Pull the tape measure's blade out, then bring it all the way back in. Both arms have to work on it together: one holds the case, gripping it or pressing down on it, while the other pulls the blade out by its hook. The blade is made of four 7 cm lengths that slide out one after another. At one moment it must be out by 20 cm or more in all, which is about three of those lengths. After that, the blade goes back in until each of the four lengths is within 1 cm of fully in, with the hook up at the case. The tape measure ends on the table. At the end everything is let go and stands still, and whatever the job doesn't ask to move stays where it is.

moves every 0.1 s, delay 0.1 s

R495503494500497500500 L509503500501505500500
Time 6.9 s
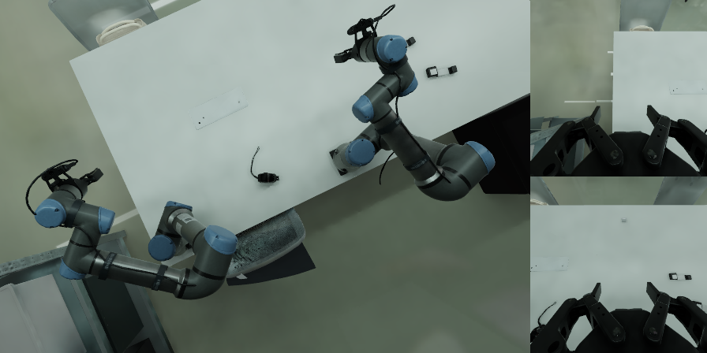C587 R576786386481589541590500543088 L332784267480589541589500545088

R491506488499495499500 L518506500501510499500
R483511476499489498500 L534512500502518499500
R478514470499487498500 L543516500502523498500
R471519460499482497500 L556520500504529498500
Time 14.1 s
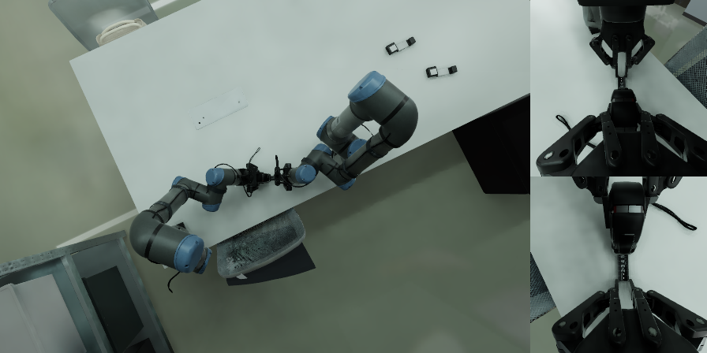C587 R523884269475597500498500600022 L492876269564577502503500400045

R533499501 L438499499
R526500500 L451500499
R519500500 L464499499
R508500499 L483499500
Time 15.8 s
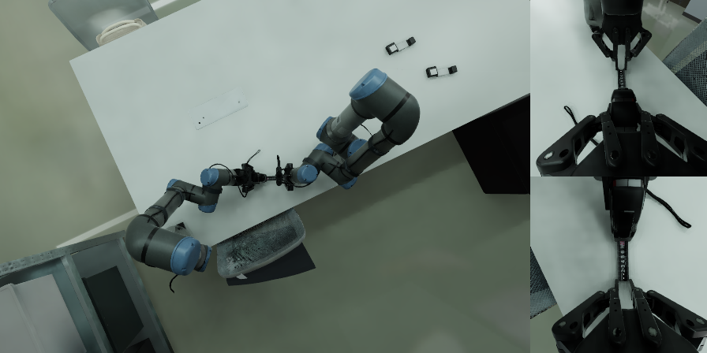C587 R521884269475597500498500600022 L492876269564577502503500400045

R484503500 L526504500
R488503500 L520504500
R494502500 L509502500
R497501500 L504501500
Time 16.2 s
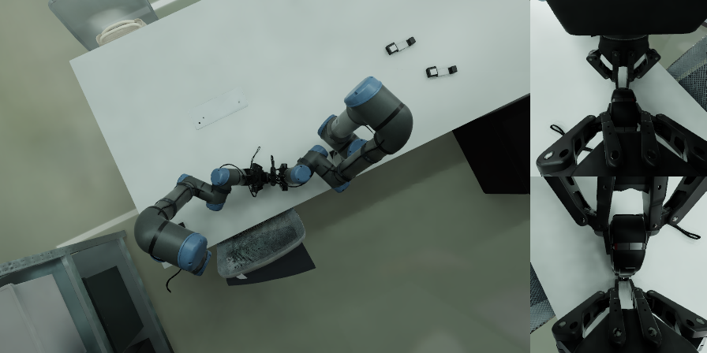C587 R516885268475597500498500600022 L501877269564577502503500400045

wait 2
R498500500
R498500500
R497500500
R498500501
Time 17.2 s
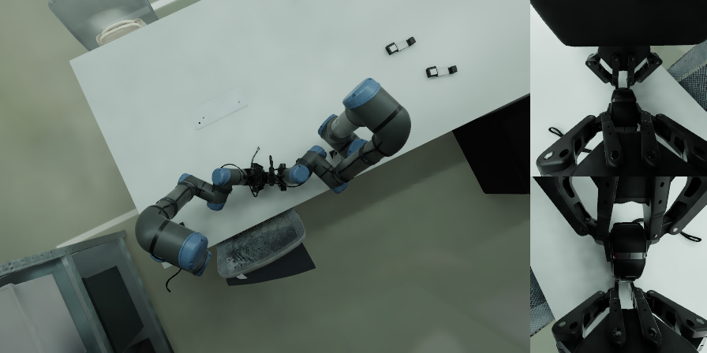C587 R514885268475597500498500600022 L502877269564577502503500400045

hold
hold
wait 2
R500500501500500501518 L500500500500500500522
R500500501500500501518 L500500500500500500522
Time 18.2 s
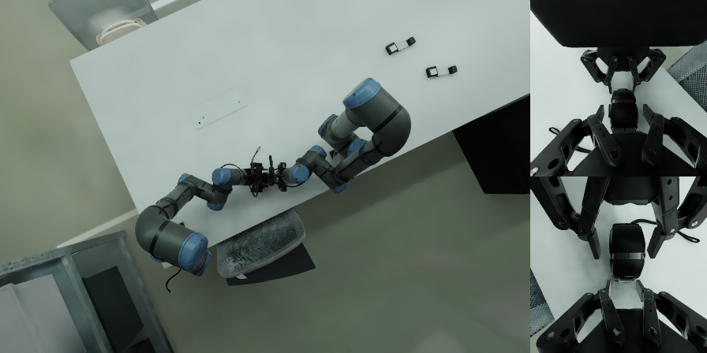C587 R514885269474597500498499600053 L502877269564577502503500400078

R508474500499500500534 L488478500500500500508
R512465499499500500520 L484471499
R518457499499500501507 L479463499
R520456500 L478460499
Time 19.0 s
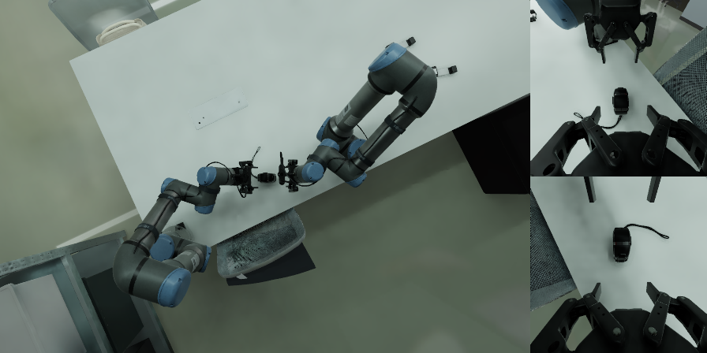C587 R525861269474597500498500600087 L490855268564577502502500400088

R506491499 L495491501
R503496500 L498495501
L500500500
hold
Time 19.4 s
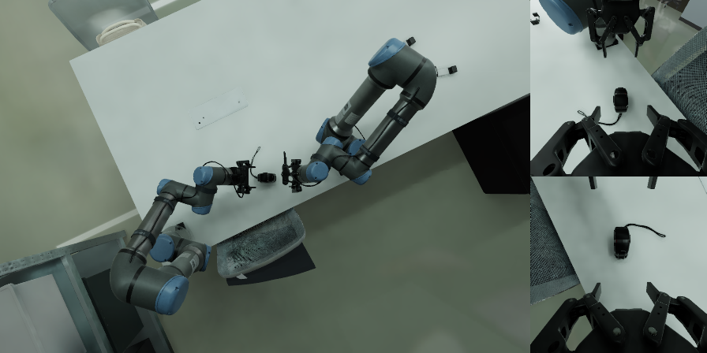C587 R528857269474597499498500600087 L488851268564577502502500400088

hold
hold
hold
hold
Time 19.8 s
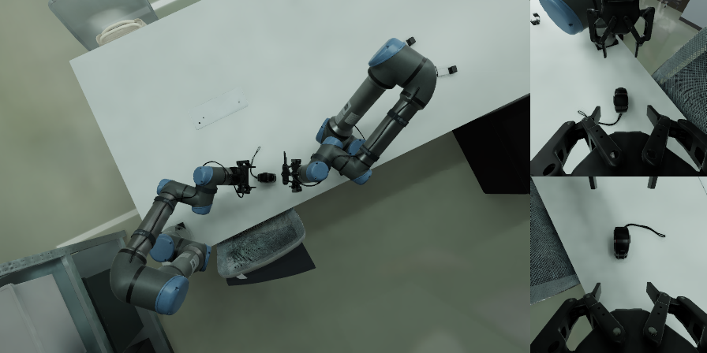C587 R528857269474597499498500600087 L488851269564577502502500400088

hold
hold
hold
hold
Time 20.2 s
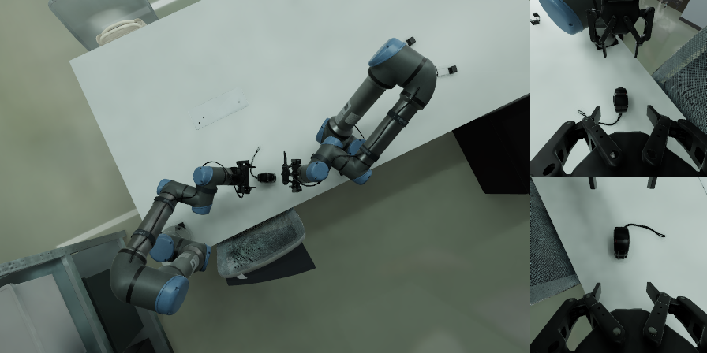C587 R528857269474597499498500600087 L488851268564577502502500400088

hold
hold
hold
hold
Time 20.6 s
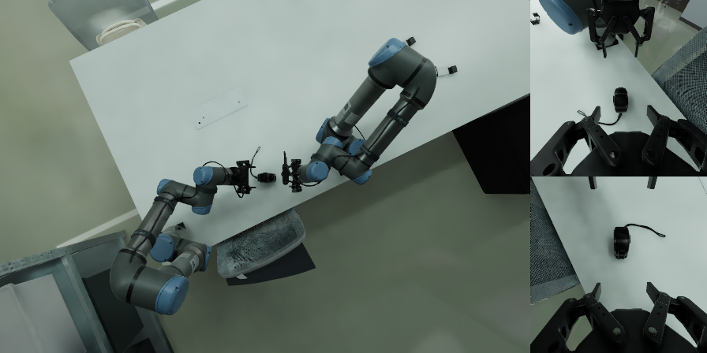C587 R528857269474597499498500600087 L488851268564577502502500400088

done
